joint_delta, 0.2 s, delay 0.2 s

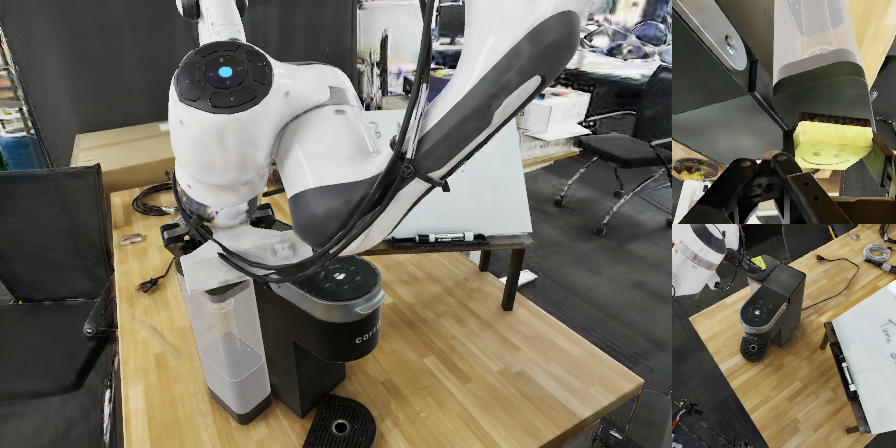R joints -13 21 31 -113 -67 147 88, 696 155 351, 58 -21 -78, 36 93 2, 53. Camera 217 403 669, 61 -63 -48, -73 -68 -4

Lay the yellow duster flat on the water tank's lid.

R527562488568457458525460
